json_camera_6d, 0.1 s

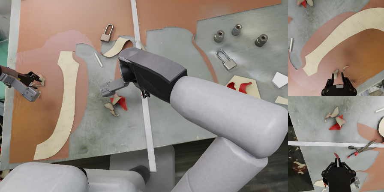R 11 -24 780, 16 19 97, -17 -96 22, 4. L -502 -57 906, 15 14 98, -58 81 -3, 30. Camera 852, -13 -28 -95
{"right": {"position": [0.011, -0.024, 0.780], "rotation": [-0.972, 0.200, 0.122, -0.171, -0.961, 0.216], "gripper": 0.004}, "left": {"position": [-0.502, -0.057, 0.906], "rotation": [0.798, 0.568, -0.204, -0.584, 0.811, -0.026], "gripper": 0.030}}

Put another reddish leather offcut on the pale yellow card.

{"right": {"position": [0.047, -0.039, 0.777], "rotation": [-0.965, 0.234, 0.121, -0.207, -0.957, 0.201], "gripper": 0.000}, "left": {"position": [-0.477, -0.050, 0.902], "rotation": [0.753, 0.622, -0.214, -0.639, 0.769, -0.016], "gripper": 0.030}}
